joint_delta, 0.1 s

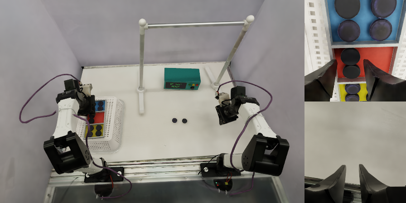R joints -12 78 55 -54 -7 -27, 233 -350 98, 23 7 -97, 27 -96 -1, 22. L joints 16 86 72 -55 5 11, 300 383 143, 36 1 -93, 6 -100 1, 40. Camera -112 48 926, 52 -1 -86, -4 -100 -1

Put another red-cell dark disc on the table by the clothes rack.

R500500500500500500499 L498496496502498498499
